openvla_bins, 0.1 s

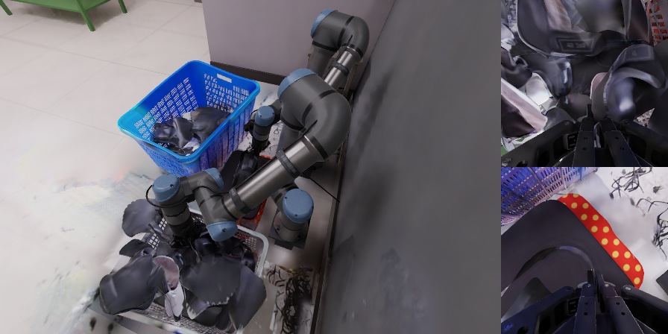R 33 -68 1152, -9 46 88, 87 -40 30, 5. L -217 290 807, 6 78 63, 77 -44 46, 5. Camera 1158, 0 -59 -81

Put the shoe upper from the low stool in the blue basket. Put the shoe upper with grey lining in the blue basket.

128 121 119 128 128 128 0 129 123 116 128 128 128 0
